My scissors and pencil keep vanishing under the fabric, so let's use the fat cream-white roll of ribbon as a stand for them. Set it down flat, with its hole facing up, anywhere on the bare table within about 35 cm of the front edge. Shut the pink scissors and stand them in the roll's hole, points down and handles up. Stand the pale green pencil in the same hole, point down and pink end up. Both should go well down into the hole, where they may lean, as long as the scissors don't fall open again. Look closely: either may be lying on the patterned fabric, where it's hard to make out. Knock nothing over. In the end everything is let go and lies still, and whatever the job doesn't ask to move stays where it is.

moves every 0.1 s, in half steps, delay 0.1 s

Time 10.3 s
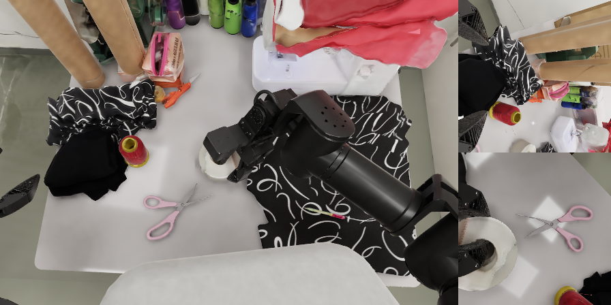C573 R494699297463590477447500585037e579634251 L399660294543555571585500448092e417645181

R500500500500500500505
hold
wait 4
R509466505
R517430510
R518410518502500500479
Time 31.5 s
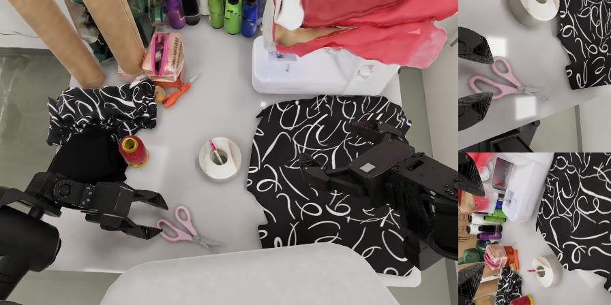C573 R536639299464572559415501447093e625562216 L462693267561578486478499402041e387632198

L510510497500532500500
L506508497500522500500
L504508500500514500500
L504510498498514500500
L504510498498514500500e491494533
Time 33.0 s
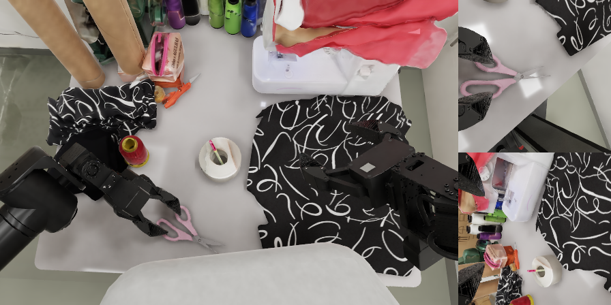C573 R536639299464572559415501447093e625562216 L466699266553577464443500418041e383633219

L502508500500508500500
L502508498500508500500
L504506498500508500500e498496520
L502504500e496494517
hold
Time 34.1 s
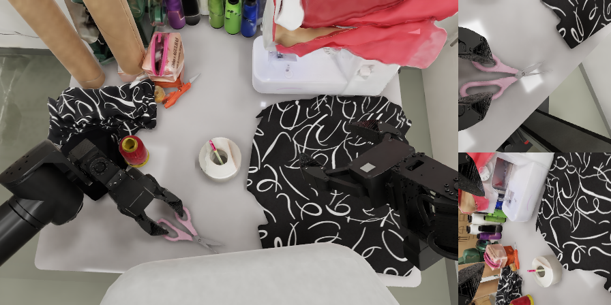C573 R536639299464572559415501447093e625562216 L466701265550577460437500422041e384633223

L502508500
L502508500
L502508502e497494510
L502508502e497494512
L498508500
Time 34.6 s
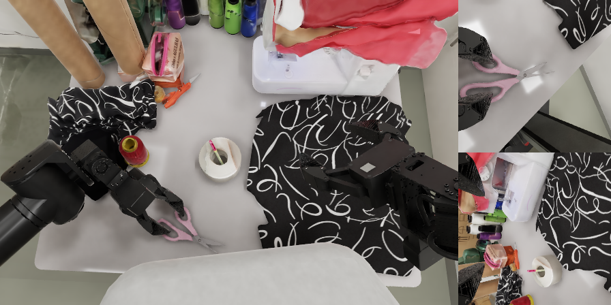C573 R536639299464572559415501447093e625562216 L467703266550577460438500422041e384633224

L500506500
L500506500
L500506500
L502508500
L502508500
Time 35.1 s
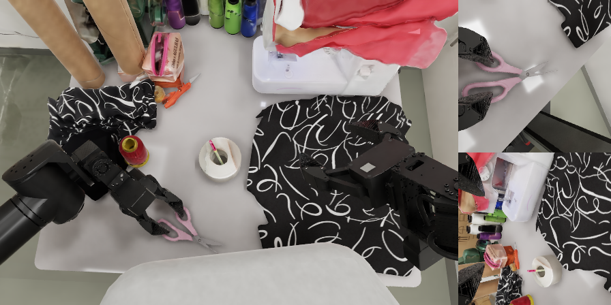C573 R536639299464572559415501447093e625562216 L466705266550577460437500422041e384633225

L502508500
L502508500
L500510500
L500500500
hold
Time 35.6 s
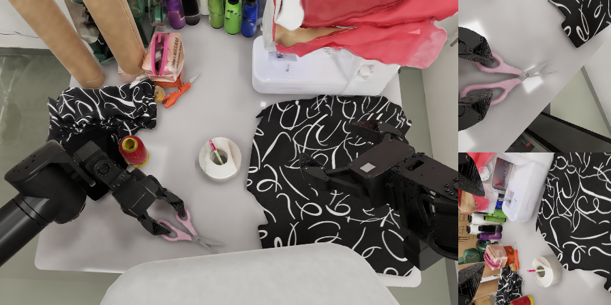C573 R536639299464572559415501447093e625562216 L467705266550577460437500422041e384633225

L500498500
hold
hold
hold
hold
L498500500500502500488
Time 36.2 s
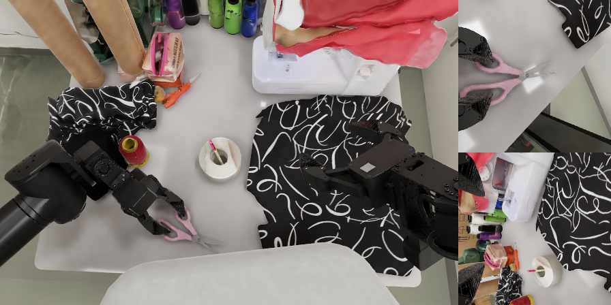C573 R536639299464572559415501447093e625562216 L467705266550577460437500422041e384633225

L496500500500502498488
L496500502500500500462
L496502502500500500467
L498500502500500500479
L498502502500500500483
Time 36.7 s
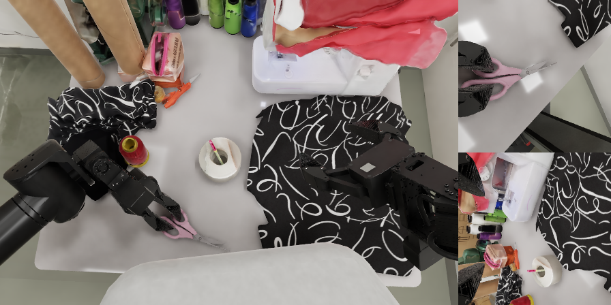C573 R536639299464572559415501447093e625562216 L466705266550576460437500423018e384633225

L500498502500500500483
L500494502500500500483
L500454500
L500414500
L500396502
L500394500
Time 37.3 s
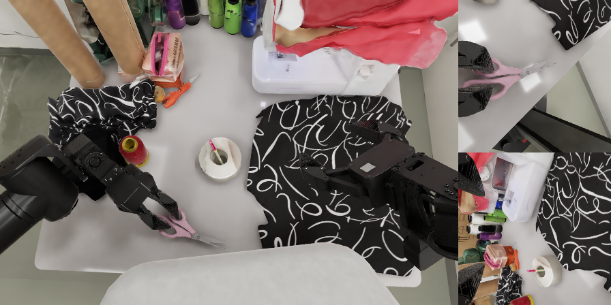C573 R536639299464572559415501447093e625562216 L466694266550576459437500422018e381630225

L500438500
L500480502e489482507
Le492488505
hold
hold
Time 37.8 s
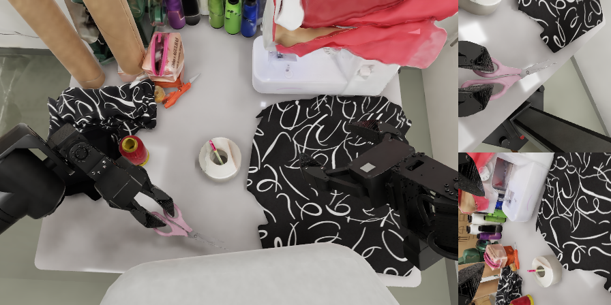C573 R536639299464572559415501447093e625562216 L466683266550577460437500422018e377624227

hold
L502500504504500500490e498498500
L502502520514500501490e498498500
L502504538524504502490e498496502
L503502556536506501490e498496504
L505498572546508502490e496494504
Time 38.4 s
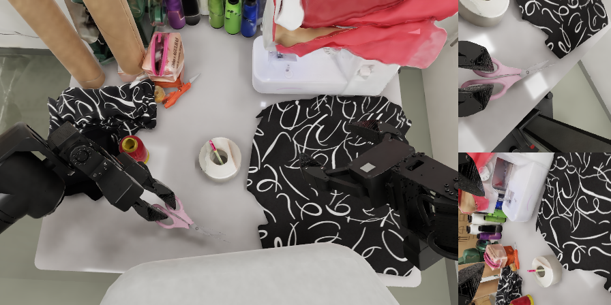C573 R536639299464572559415501447093e625562216 L466684272549582470436510424018e377624227

L506490582554510501490e496494504
L511478589560516500490e497492506
L515466591564520502490e497492506
L519454589568524501490e497492508
L524444578568528501490e495490507
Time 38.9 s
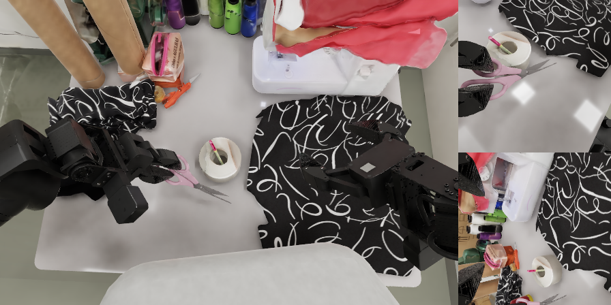C573 R536639299464572559415501447093e625562216 L469679295547588511427546450018e376622228

L525442568567532506490e495490509
L527442554563536508490e497490508
L528442540561538508490e497490508
L527448528555538511490e495490507
L522460516550536515490e497490506
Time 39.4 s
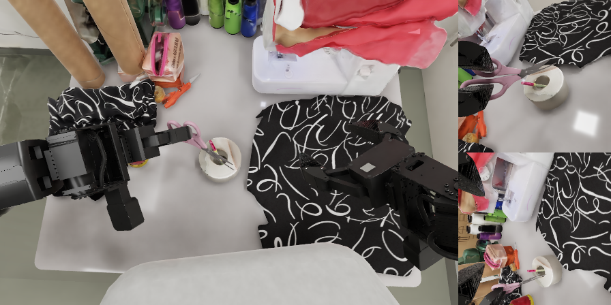C573 R536639299464572559415501447093e625562216 L476665310552573545417555507018e375620230

L517468510544534518490e497492506
L512476503538532518490e497492506
L506482503532530517490e496492504
L502490502526524516490e496492504
L498494504519518514490e496494504
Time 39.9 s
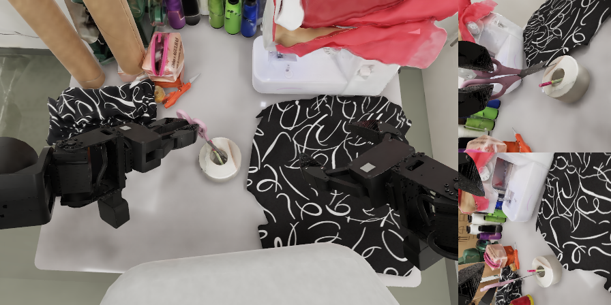C573 R536639299464572559415501447093e625562216 L480659312556564553418531549018e375618231

L498496500513514511490e498496502
L496496502509508505490e498496500
Le498498500
hold
hold
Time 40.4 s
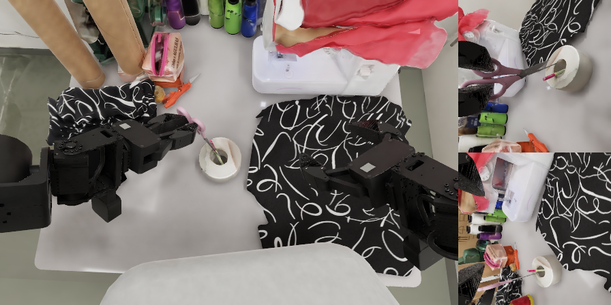C573 R536639299464572559415501447093e625562216 L479658313557562554421522558018e374618231

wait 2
L500512498
L500522496
L499528494
L499526494
L497524494
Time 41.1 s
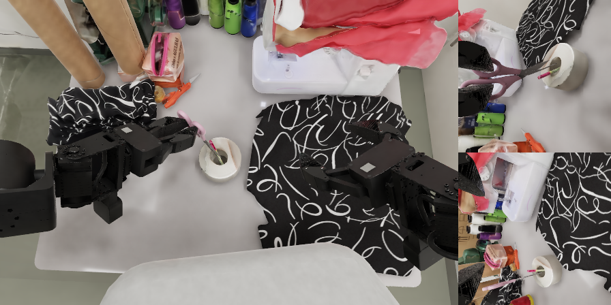C573 R536639299464572559415501447093e625562216 L479662312557562554421521558018e375619230

L500516496
L500514498
L502514498
L502518496
L502516496
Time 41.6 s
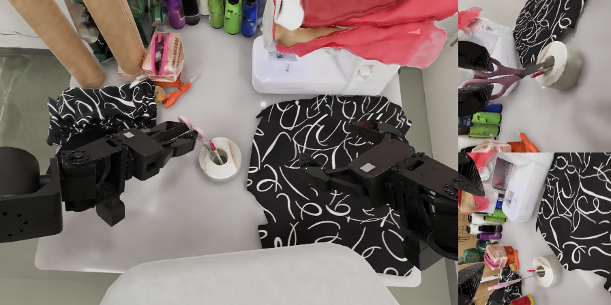C573 R536639299464572559415501447093e625562216 L479665311557562554421521558018e375620228

L502514496
L502512498
L502512498
L502512498
L502510498
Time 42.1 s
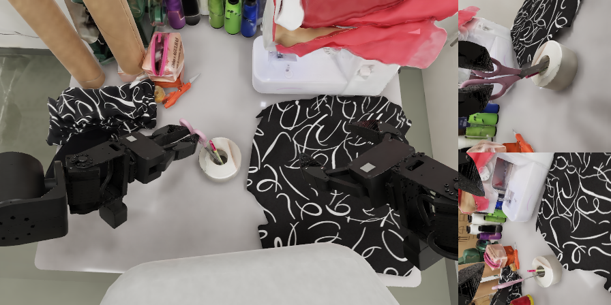C573 R536639299464572559415501447093e625562216 L479668311557562554421521558018e375621227

L502510500
L502510500
L502508500
L502506500
L504508502
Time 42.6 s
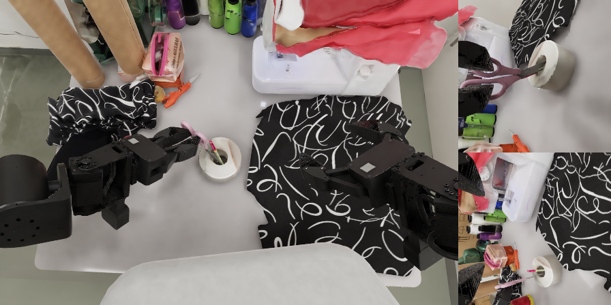C573 R536639299464572559415501447093e625562216 L480670310557562554421521558018e376622227

L504508504
L504506504
L504506504
L504506504
L502504504
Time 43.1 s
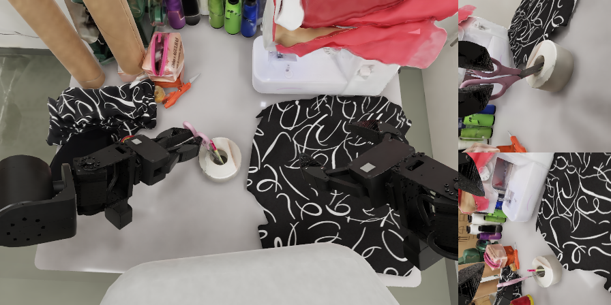C573 R536639299464572559415501447093e625562216 L481672311557562554421522558018e377623227

hold
hold
hold
L500500502500500500514
L500500502500500500509
L500500500500500500506
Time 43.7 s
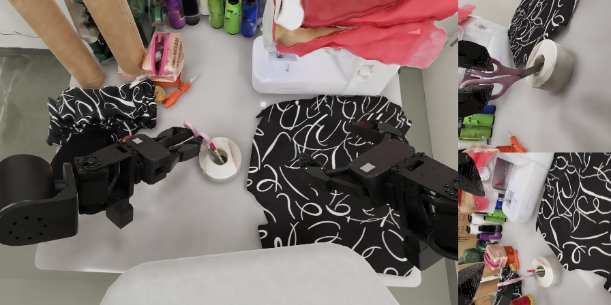C573 R536639299464572559415501447093e625562216 L481672311557562554421522558021e377624227

hold
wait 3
L498502500
L494502503
L487496495
L481490488
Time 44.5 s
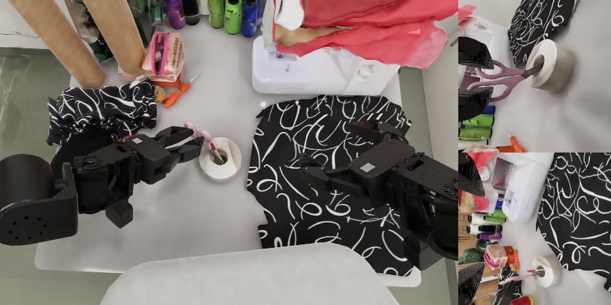C573 R536639299464572559415501447093e625562216 L480672311557562554421522558025e377623227

L482486482
L487488485
L475472474
L464454463
L456448460
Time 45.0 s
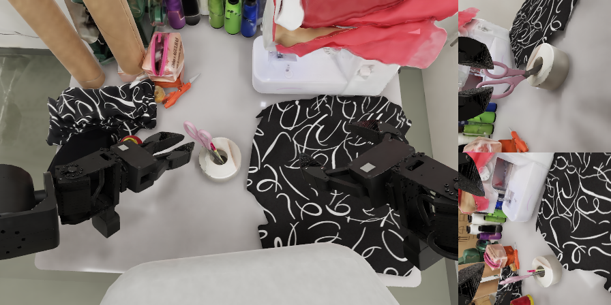C573 R536639299464572559415501447093e625562216 L475667305557562553421523558025e372616221

L452450462
L448450465502498502540
L449448467502496502540
L468466485502496502540
L486486501504498502540
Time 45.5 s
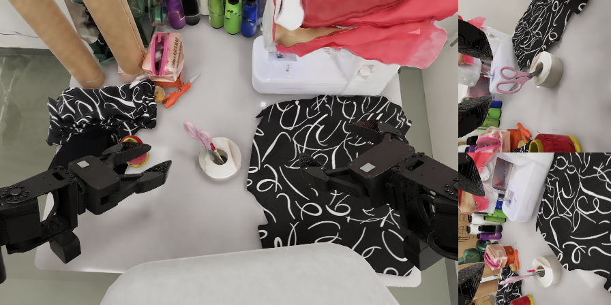C573 R536639299464572559415501447093e625562216 L464655295557563553421522558058e372611203

L496498502502500500528
L500500498500500500517
L500500500500500500506
hold
hold
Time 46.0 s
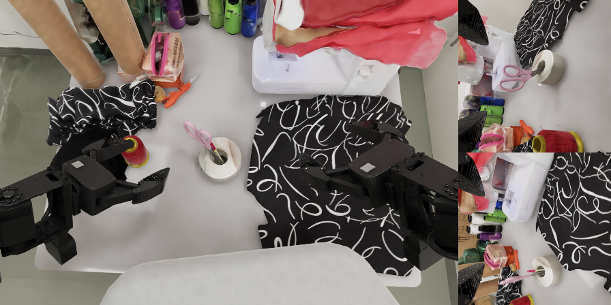C573 R536639299464572559415501447093e625562216 L463655295556562554421521557093e372611201

hold
hold
hold
hold
hold
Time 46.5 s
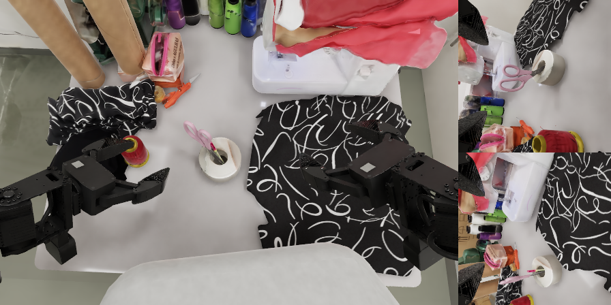C573 R536639299464572559415501447093e625562216 L463655295556562554421521558093e372611201

hold
hold
hold
hold
hold
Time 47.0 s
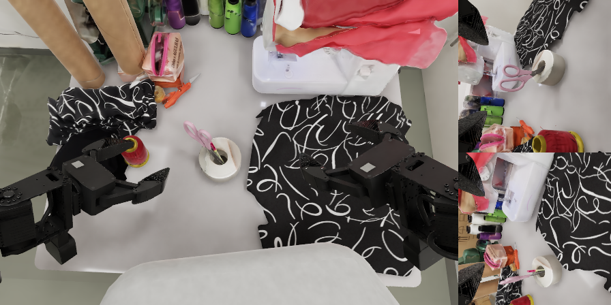C573 R536639299464572559415501447093e625562216 L463655295556562554421521558093e372611201

hold
hold
hold
hold
hold
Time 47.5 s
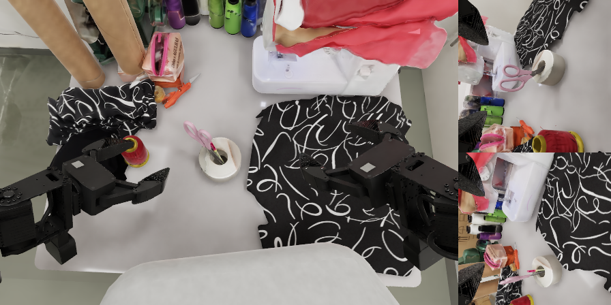C573 R536639299464572559415501447093e625562216 L463655295556562554421521558093e372611201

done
